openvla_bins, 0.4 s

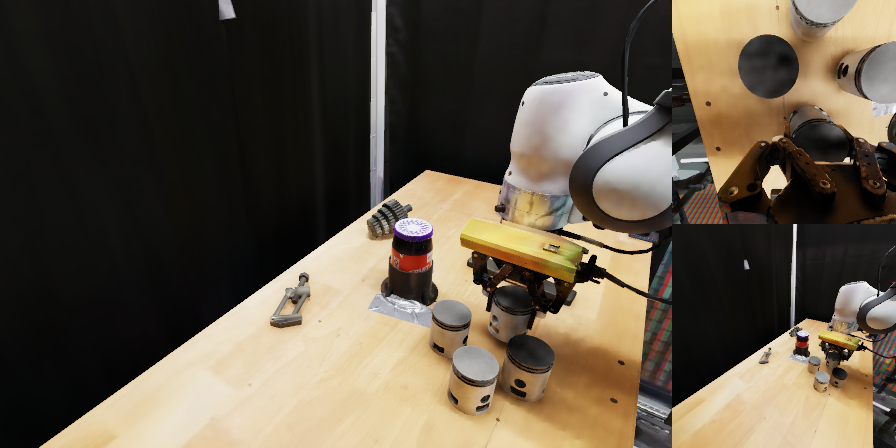R 269 137 616, 3 88 47, -76 -28 58, 58. Camera 475, -3 -88 -48

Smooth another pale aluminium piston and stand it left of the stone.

128 136 132 128 128 128 51
